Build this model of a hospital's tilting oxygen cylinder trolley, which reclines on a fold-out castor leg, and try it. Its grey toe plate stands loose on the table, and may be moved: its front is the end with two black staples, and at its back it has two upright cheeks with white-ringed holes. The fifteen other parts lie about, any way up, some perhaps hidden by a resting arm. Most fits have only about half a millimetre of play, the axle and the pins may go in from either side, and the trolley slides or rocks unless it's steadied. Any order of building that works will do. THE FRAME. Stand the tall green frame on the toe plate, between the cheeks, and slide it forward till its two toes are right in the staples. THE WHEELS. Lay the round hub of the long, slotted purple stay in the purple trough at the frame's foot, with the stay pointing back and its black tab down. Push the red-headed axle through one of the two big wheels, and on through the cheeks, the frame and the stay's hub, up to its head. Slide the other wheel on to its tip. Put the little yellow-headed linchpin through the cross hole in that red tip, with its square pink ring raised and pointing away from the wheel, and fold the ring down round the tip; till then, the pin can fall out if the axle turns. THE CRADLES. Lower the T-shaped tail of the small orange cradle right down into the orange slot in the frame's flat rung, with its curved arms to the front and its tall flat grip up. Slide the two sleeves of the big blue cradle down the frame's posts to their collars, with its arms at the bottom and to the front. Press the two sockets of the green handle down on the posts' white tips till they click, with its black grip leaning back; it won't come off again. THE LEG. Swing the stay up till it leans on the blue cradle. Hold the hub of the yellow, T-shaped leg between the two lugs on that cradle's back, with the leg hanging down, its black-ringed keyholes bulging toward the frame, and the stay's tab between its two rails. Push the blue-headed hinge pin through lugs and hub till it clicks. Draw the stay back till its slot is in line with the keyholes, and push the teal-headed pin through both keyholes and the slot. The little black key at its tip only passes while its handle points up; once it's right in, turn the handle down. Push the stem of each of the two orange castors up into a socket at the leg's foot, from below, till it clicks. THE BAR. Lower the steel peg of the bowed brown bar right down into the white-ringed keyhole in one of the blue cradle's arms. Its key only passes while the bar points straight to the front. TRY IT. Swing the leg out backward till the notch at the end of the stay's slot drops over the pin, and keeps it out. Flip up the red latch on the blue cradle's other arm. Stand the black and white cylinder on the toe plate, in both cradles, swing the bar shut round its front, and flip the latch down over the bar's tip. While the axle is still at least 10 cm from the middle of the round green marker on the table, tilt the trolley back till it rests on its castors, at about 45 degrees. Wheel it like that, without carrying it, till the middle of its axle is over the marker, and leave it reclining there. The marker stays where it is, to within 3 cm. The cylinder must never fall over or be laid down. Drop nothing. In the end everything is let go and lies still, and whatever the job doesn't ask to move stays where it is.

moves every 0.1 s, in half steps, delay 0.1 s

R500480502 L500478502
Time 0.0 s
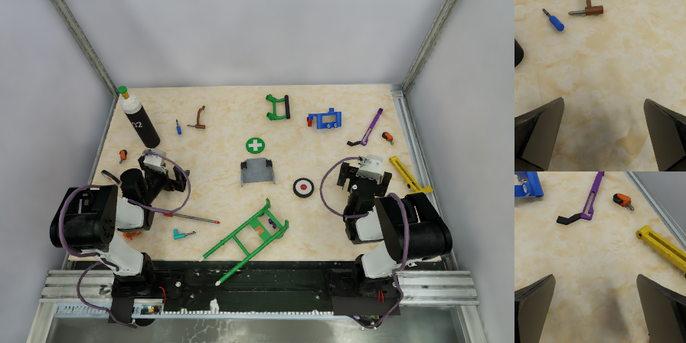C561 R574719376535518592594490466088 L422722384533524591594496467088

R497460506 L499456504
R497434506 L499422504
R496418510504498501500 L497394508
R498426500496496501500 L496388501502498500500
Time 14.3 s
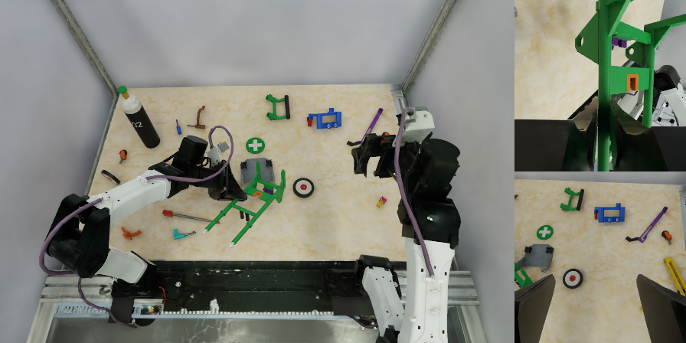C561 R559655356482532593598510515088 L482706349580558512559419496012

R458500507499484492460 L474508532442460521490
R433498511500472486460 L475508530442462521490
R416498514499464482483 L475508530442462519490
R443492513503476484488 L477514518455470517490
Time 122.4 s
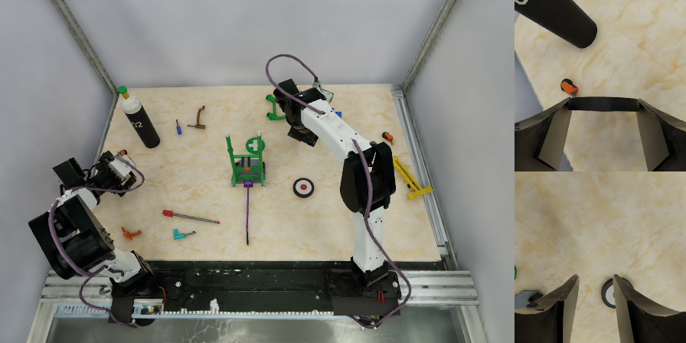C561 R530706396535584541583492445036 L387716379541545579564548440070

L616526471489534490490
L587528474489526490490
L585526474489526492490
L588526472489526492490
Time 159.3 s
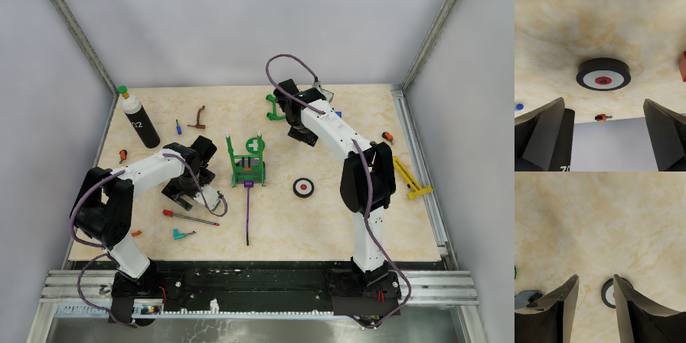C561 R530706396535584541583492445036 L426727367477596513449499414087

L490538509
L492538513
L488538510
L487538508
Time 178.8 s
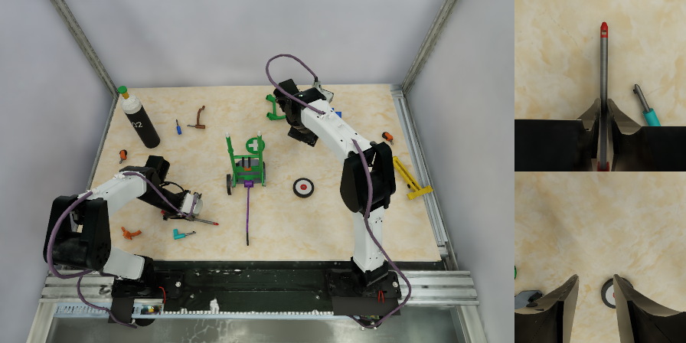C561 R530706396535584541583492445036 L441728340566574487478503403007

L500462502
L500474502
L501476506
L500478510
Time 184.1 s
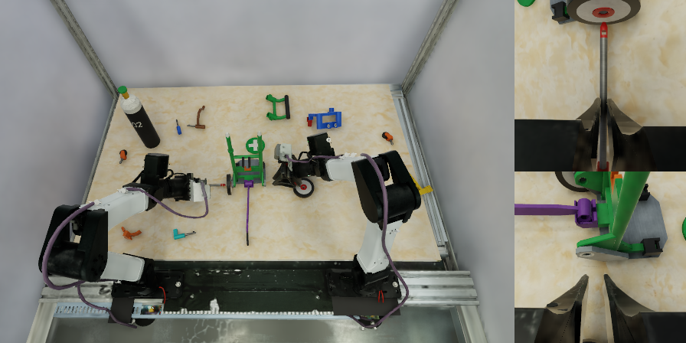C561 R500727371409540504504499600015 L444727368568564537502549413008

R479490482498484512500
R478490484498486512500
R478490484498486512500
R480490485498486512500
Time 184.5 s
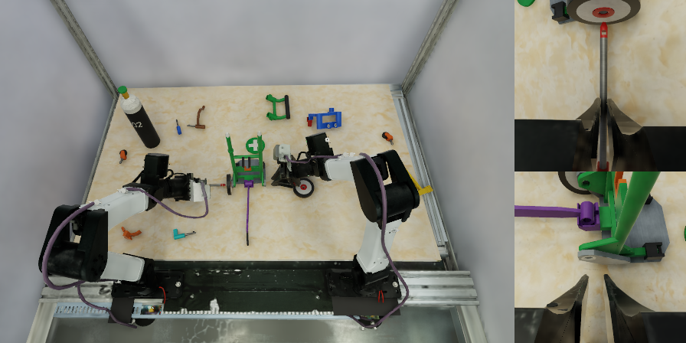C561 R500727371408540502502499600015 L444727368568564537502549413008

R482490487498488510500
R488490490499492508500
R493492493499496506500
R497496495
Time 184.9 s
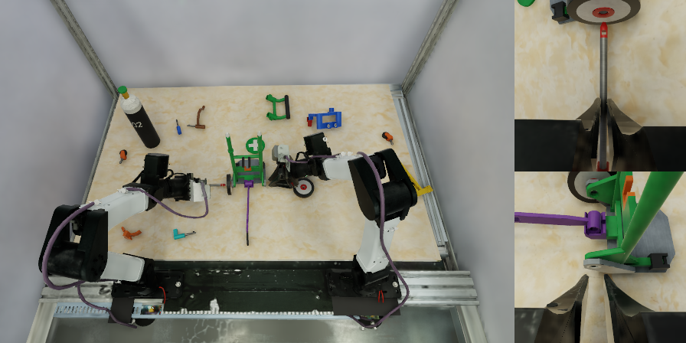C561 R498726370407536498498500600015 L444727368568564537502549413008

hold
hold
hold
hold
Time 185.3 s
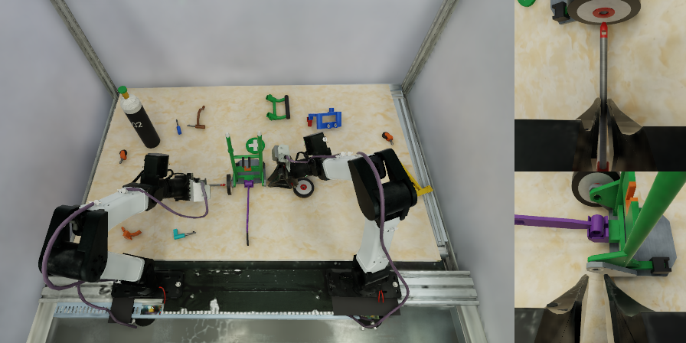C561 R497726369406535497497500600015 L444727368568563537502549413008

hold
R502504498
R502504498
R503504496
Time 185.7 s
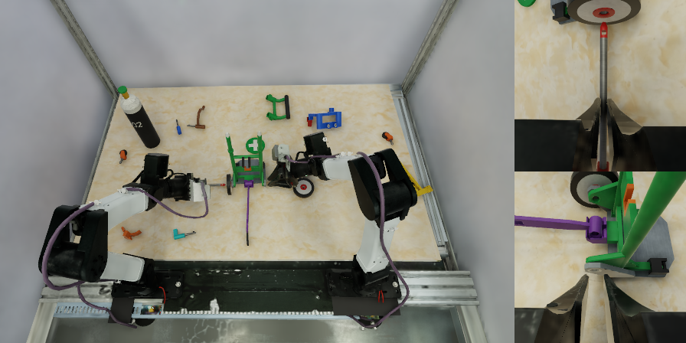C561 R497726370406534497497499600015 L444727368568563537502549413008

R499504496
R496504497496500497500
R492504499
R492504501
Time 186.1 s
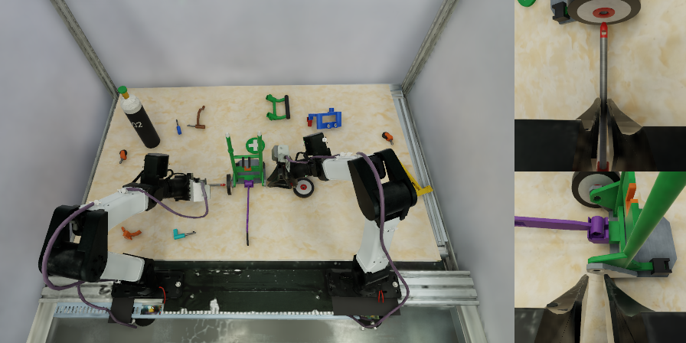C561 R497726369406534497497500600015 L444727368568563537502549413008

R495504503
R497504506
R499504508
R499504508
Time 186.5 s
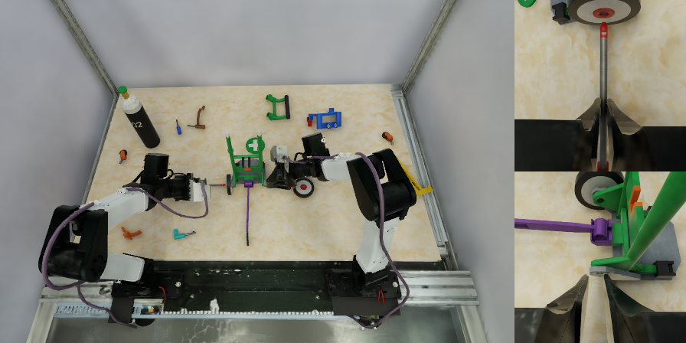C561 R496726368406534496496501600015 L444727368568563537502549413008

R499504508
R499502508
R499500508
R498498510
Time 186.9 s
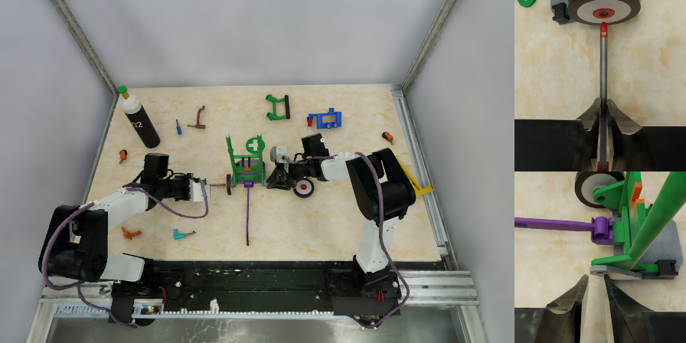C561 R496727368406535496496502600015 L445727368568563537502549413008

R499496508
R499496506
R499498504
hold
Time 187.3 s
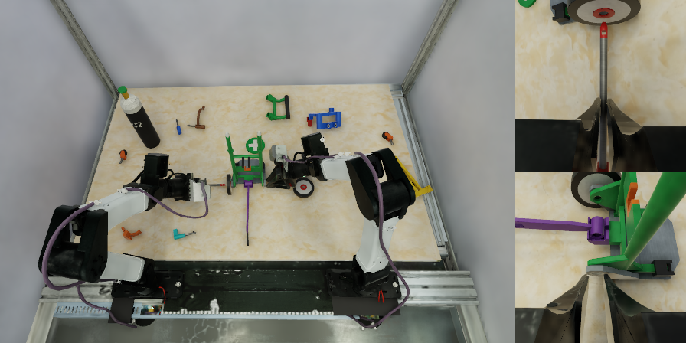C561 R496727369407536497497501600015 L445727368568563537502549413008

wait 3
L500498500500502498493
L502494498501502494493
L502494498
L500496498
hold
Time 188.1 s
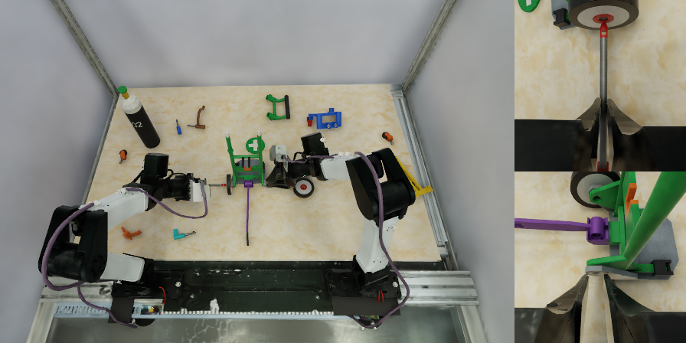C561 R496726369407536497497501600015 L445726367570562536501549413008

hold
L496502501
L496502501
L496502501
L496504501
L496502501
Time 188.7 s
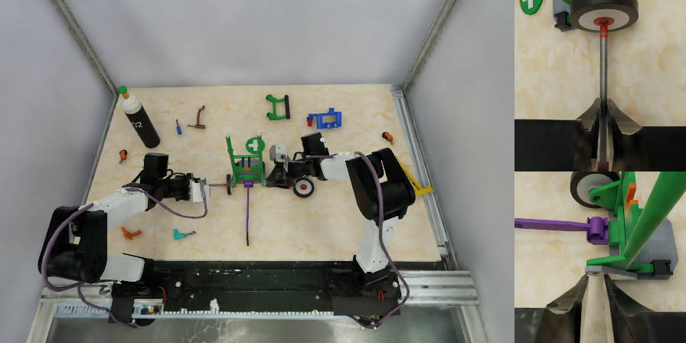C561 R496726369407536497497501600015 L446726367570561536501550413008

L496502499
L498504500
hold
L500504498
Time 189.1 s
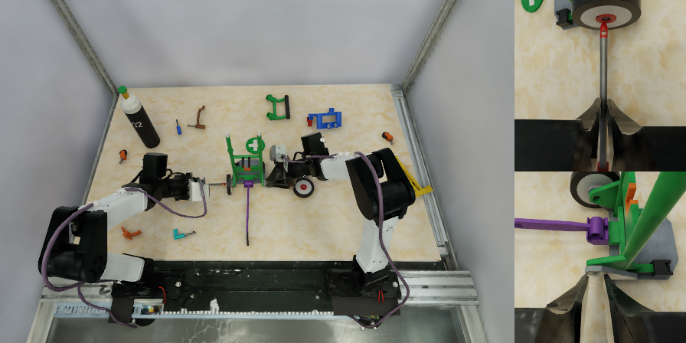C561 R496726369407536497497501600015 L445726368570561537502550413008

L501504496
L501504496
L500504498
hold
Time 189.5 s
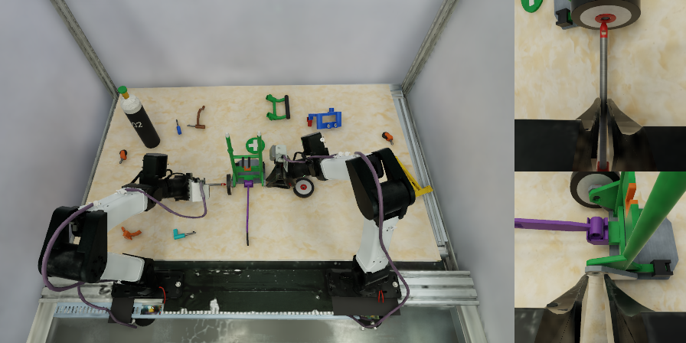C561 R496726369407536497497501600015 L445726368570561537502550413008

hold
L502502498
L504502499500500502493
L504502499
L504502499
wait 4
L498504502
L495502503
L498502502
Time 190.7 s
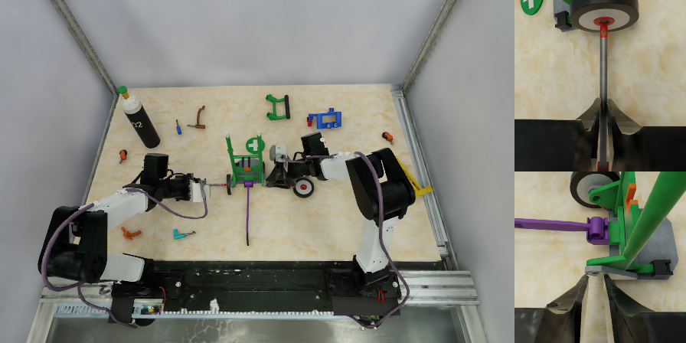C561 R496726369407536497497501600015 L446726367570561537501550414008

hold
hold
hold
hold
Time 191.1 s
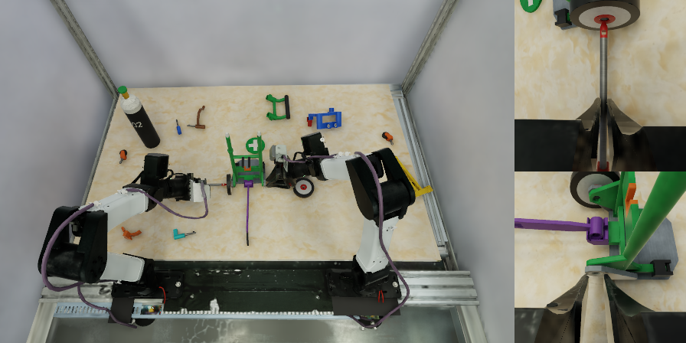C561 R496726369407536497497501600015 L445726368569562537502550413008

L506500501
L512500500
L512500500
L514500500
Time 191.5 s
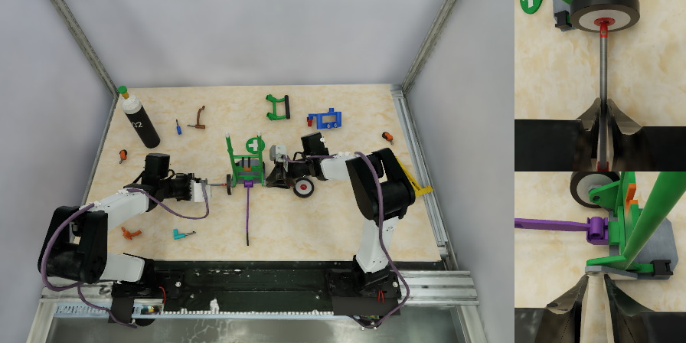C561 R496726369407536497497501600015 L447726367570562537501550413008

L512500500500500500493
L510500500
L508500501
L504500503
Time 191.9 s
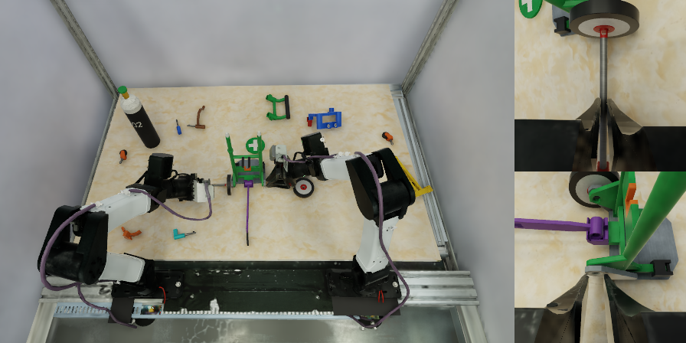C561 R496726369407536497497501600015 L448726367569562537501550413008

hold
hold
hold
hold
hold
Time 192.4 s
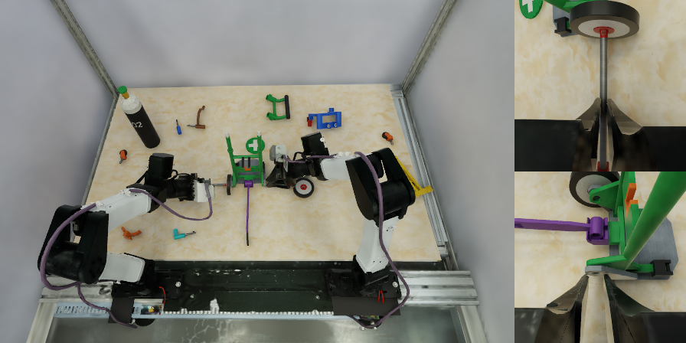C561 R496726369407536497497501600015 L448726367569562537501550414008

hold
hold
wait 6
L508500499
L514502500
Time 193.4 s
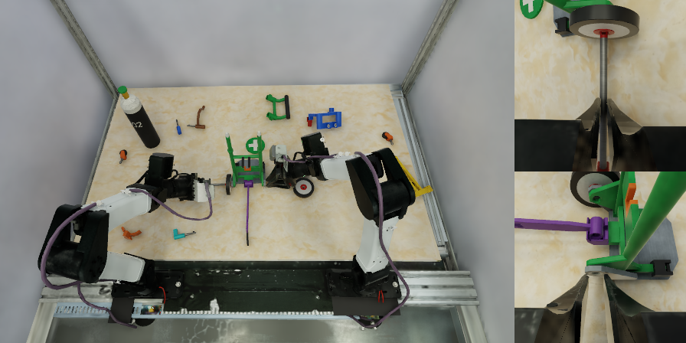C561 R496726369407536497497501600015 L448726368569562537501550414008

L520502501
L522500504
L513498504
L514500502
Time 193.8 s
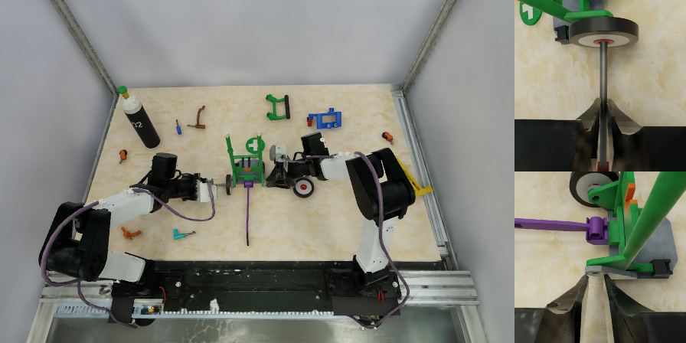C561 R496726369407536497497501600015 L451727368570561536501550414008

L514500502
L512500504
L513498504
L513498504
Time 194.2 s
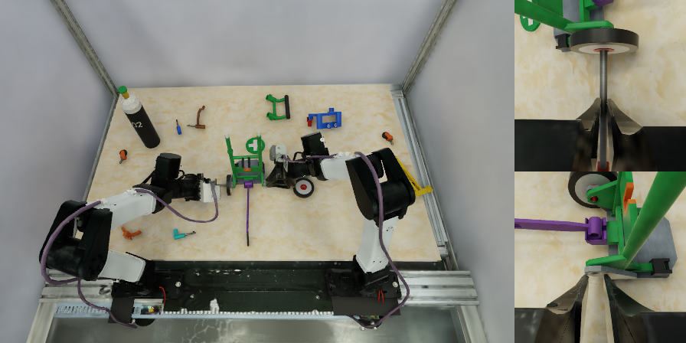C561 R496726369407536497497501600015 L453727367571561536501550413008

L512498504
L507498505
L503498507
L501498506
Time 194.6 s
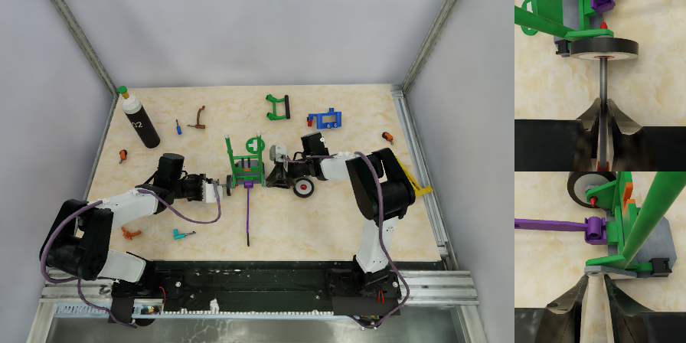C561 R496726369407536497497501600015 L455727367571561536501550413008

L499498506
L499498506
L499498506
L499498506
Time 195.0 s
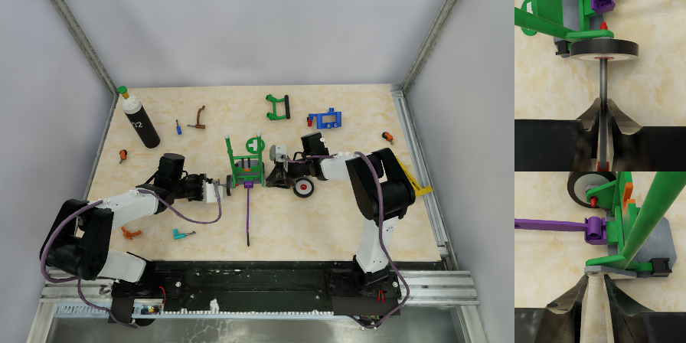C561 R496726369407536497497501600015 L455727367570561536501550413008

L497498506
L495498505
L495498505
L495498505
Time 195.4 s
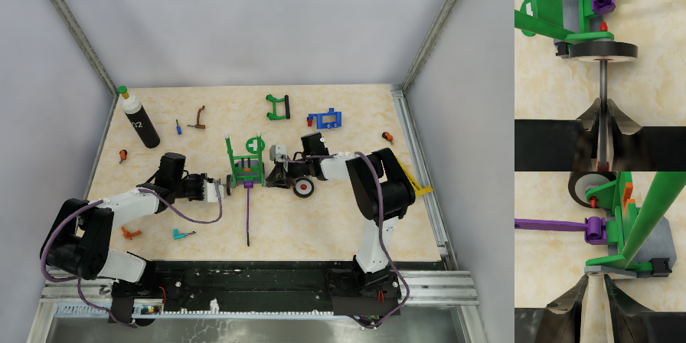C561 R496726369407536497497501600015 L456727367570562536501550413008

L495498503
L497500504
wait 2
L500500500
L500502500
L500502500500500500522
L500502500500500500522
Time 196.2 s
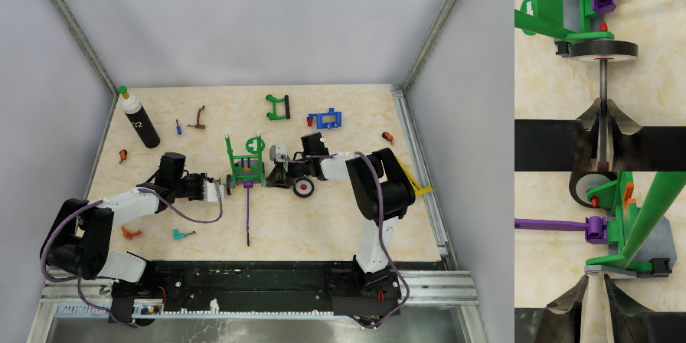C561 R496726369407536497497501600015 L455727368570562536501550413009

L500500500500500500520
L503500496
L505500497
L505500497
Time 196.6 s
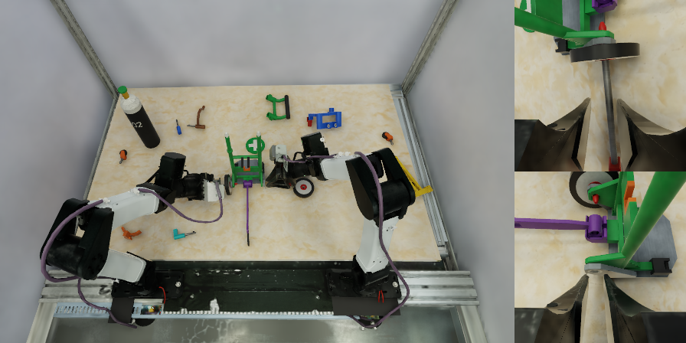C561 R496726369407536497497501600015 L455727368569562537501550413028

L505500497
L497492493496500497500
L490484488494496497500
L481476481489490494500
L474466473485484493500
L466468472475474490500
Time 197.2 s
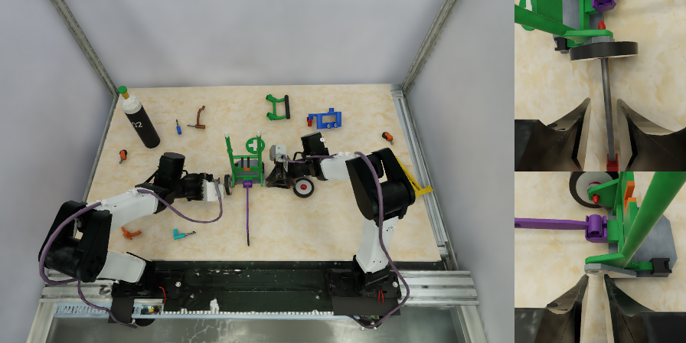C561 R496726369407536497497501600015 L454725367568563538503549413028

L463478467467468488500
L465494470460460487491
L466504470458458487491
L470506475458454485493
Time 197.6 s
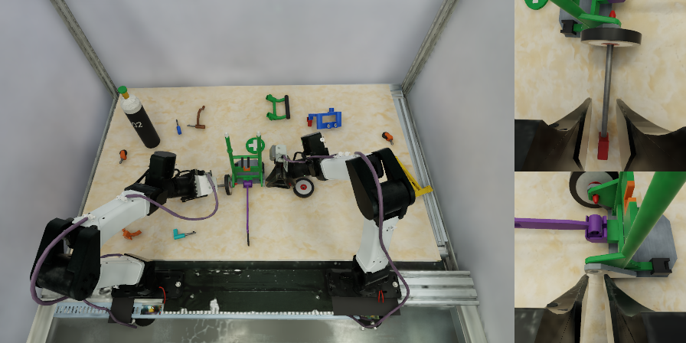C561 R496726369407536497497501600015 L450722364566563540519538409024

L467506480460452485500
L468504485462450486500
L468504485462450486500
L470502485464448486500
